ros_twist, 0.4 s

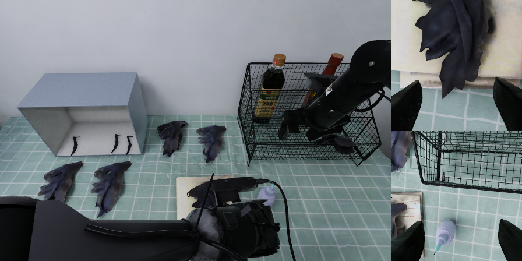R 356 -210 200, 22 15 -96, 9 -99 -13, 69. L 193 -19 69, 30 10 -95, 13 -99 -7, 69. Camera 26 38 561, 69 -2 -72, -2 -100 1

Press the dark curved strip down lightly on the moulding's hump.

right_twist: {linear: {x: -0.010, y: -0.250, z: -0.005}, angular: {x: -0.32, y: -0.09, z: -0.52}}
right_gripper: {position: 0.070}
left_twist: {linear: {x: 0.027, y: 0.002, z: -0.050}, angular: {x: -0.02, y: 0.00, z: -0.01}}
left_gripper: {position: 0.070}
